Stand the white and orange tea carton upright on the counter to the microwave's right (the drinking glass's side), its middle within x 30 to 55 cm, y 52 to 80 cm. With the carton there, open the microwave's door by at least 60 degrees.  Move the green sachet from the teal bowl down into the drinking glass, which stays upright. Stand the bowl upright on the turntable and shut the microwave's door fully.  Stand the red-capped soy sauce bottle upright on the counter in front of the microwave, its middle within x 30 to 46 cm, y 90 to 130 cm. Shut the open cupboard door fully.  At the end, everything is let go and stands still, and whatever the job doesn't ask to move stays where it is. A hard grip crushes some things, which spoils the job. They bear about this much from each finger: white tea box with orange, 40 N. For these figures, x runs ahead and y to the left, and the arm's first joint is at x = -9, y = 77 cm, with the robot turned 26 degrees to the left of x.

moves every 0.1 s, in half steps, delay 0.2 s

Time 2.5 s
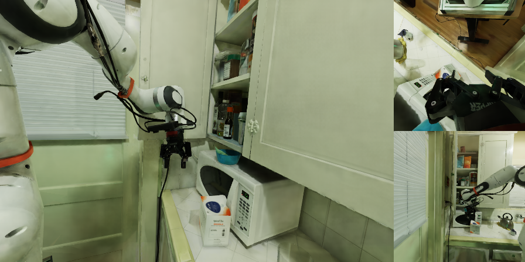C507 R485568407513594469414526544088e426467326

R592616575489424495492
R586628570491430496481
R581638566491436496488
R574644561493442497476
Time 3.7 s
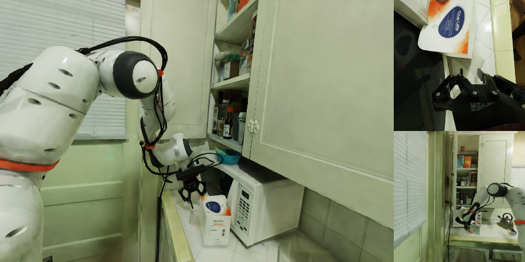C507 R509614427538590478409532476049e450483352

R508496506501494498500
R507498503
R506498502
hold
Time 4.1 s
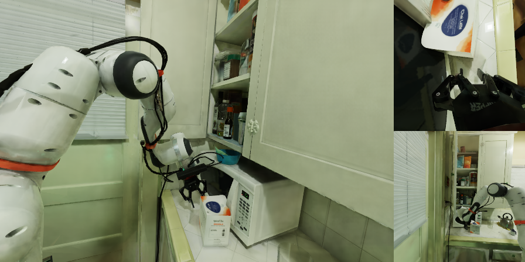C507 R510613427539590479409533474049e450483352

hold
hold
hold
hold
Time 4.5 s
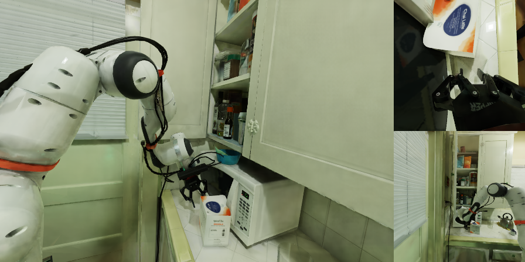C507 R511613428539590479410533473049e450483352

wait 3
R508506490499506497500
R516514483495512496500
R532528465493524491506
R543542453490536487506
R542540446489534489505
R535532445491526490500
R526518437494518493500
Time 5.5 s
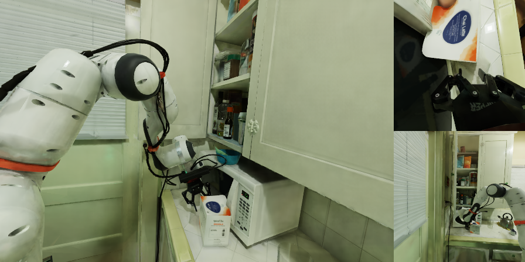C507 R516617422540588473408536482055e451485353

R522506427495514496500
R518500410497510497500
R517498397499508497500
R514494387501508498500
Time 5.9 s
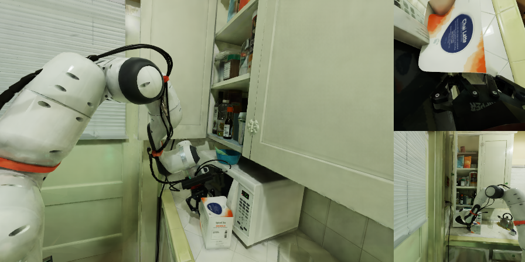C507 R521620414540586468408537486055e453485353

R512492382501508498500
R510492381503508499500
R509492385503506499500
R506492386503506499500
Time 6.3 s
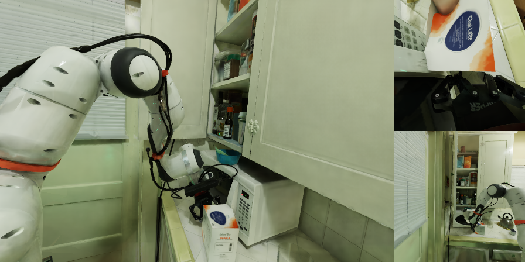C507 R526620399540585467408538487055e453482348

R506492386503506499500
R505492388503506499500
R507494388503506499500
R506494392
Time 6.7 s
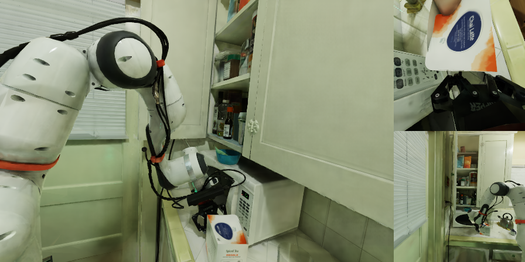C507 R529620384540585466408538488055e452479342

R505494394
R501492414
R497492434
R493492460
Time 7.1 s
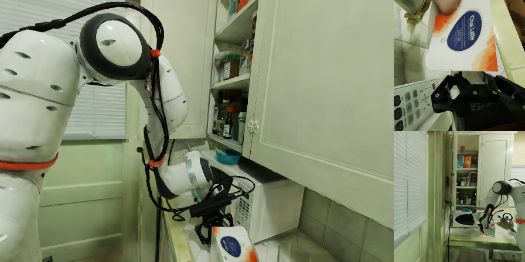C507 R532620370540585466408538489055e452477337

R490494476
R491494485
R492494488
R492494488
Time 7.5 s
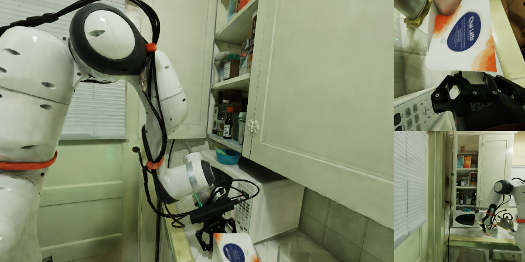C507 R532620366540585466408538489055e451475335

R492494488
R494496489
R495496491
R497498497
hold
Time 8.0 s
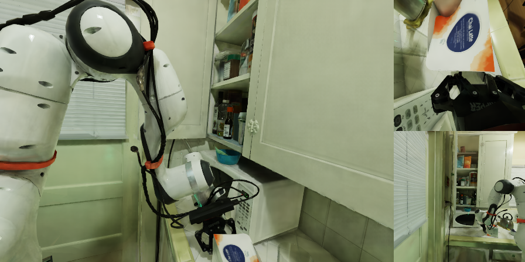C507 R531619364539586466408538490055e451475334

R498500504
R500502504
hold
hold
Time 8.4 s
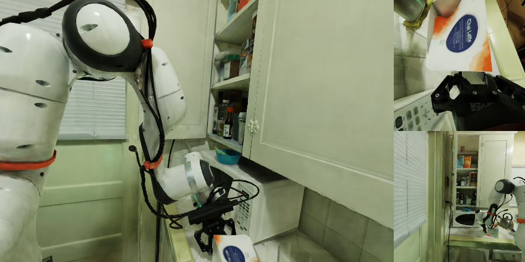C507 R531619364539586467408539491055e450475333

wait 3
R496494516
R488488530
R485472548513514499500
R483456558527530498500
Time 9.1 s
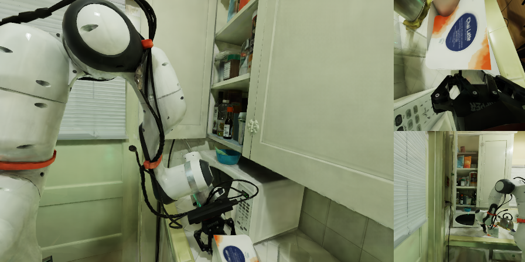C507 R530619366540586467408539490055e450474333

R484440560540546497509
R487430562551554497509
R489428563557560498510
R491430559560562497500
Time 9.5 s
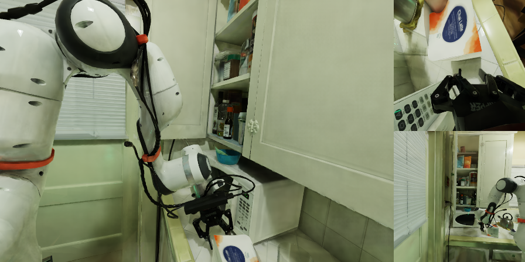C507 R529612375537590475410541513065e446472331

R493432558562562497505
R496434557562562497500
R502432557561562499500
R509432558561564499500
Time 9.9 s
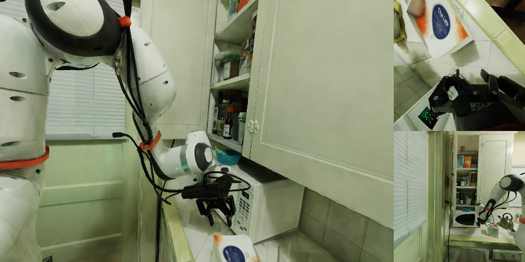C507 R530601385534594493421533552070e441470327

R513432557561562499500
R518434557559560498500
R512450544548548498500
R508464534537538500500
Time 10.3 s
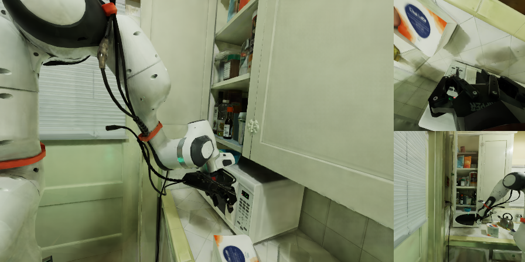C507 R534591394537592510443514581070e437468324

R499482517523524503500
R496492509514514503500
R494498504507508503500
R493500501506504502500
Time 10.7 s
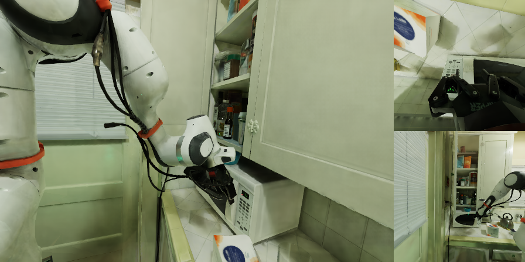C507 R535586398540590517455503589070e436468323

R494500500
R494500500
R494500500
R496500498
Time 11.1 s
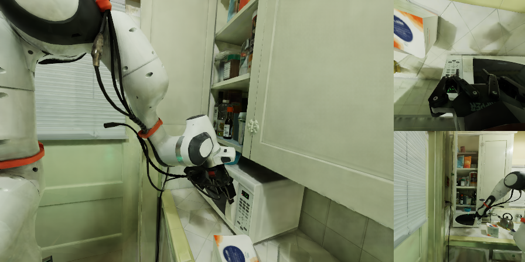C507 R535586398540590518457501590070e436468323

hold
hold
hold
hold
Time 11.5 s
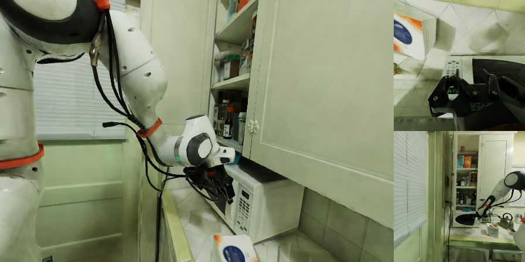C507 R534586398540590519457500591070e436468323

hold
hold
hold
R507508505
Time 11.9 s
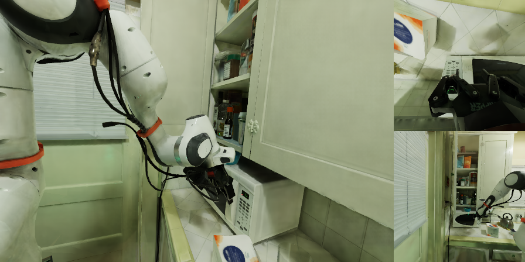C507 R534586398540590519457500590070e436468323

R514514508
R527528518
R541544526
R549544529
R551540528
R541528521
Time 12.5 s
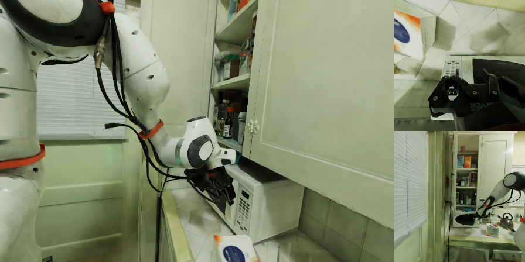C507 R536589399539590520456499590070e439469325

R532518517
R523510514
R518506509
R514506508498500499460
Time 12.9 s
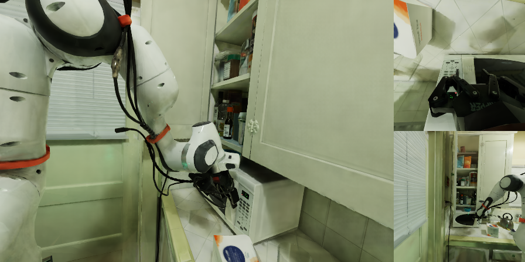C507 R540592401539590520457499590070e443470328

R514508508498500499460
R513508505496500498460
R509508504498500499460
R506504500498502499460
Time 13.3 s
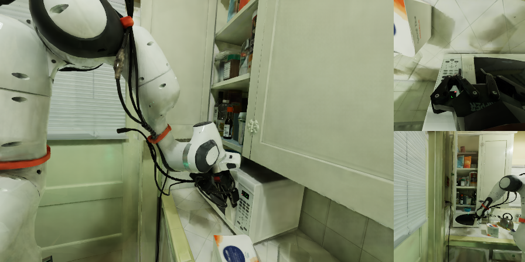C507 R541592402539590520456500590048e444471328

R500500500500500500460
R500500500500500500460
R500500500500500500460
hold
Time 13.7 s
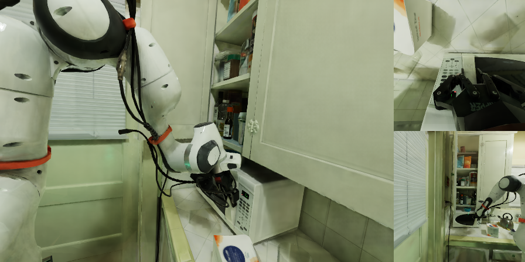C507 R541592402540590519456500590042e444471329

R483500495500508500490
R464500487500516500490
R419500477499530502490
R415500476501532503490
R368500467502544505490
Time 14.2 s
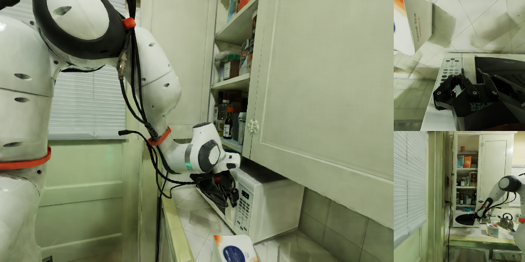C507 R541592402542589518458502591043e443470328

R332500467501554507490
R304500471502564505490
R312498483502560505490
R334498494501552503490
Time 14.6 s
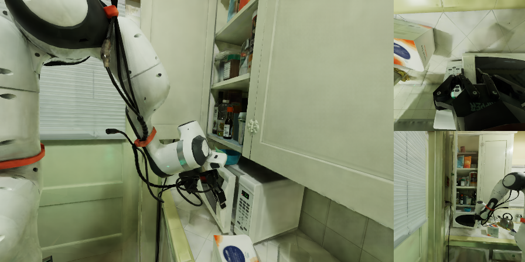C507 R524592397544589509478501597043e435468323

R387498501502534501490
R431496504502518501490
R464496504502510501522
R477496503502506501522
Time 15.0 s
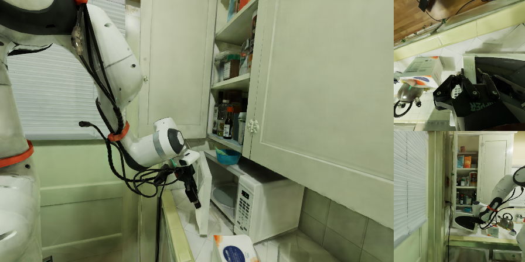C507 R506592396544590500497501600043e426466319

R479496504502506501522
R481496503502504501515
R486496497500504500506
R492496492
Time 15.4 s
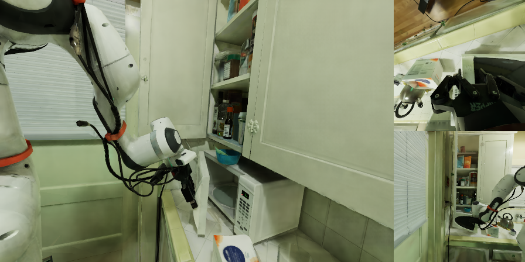C507 R505592397544590501498500600065e425466318

R496496490
R496496490
R497498492
R496500494
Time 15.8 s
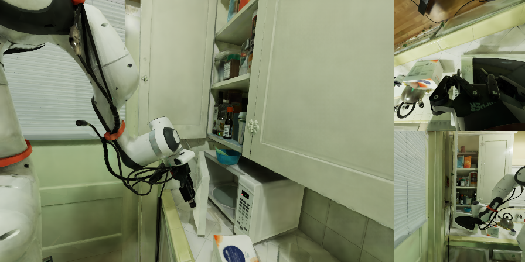C507 R504592397544590500500500600064e424465318

R497500497
hold
R497484501
R495466502
